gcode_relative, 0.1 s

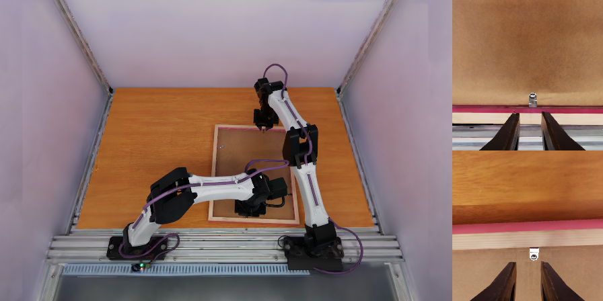R 494 -166 44, 4 -1 -100, -9 -100 1, 18. L 116 -79 54, -1 3 -100, -6 -100 -3, 18. Camera -163 4 967, 51 -1 -86, 0 -100 1

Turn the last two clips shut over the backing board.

T1 G91 G1 X0.1 Y-0.1 Z-0.9 A0.0 B0.0 C-0.2 S18.2
T2 G91 G1 X0.0 Y0.0 Z0.0 A-0.1 B-0.1 C0.2 S18.2
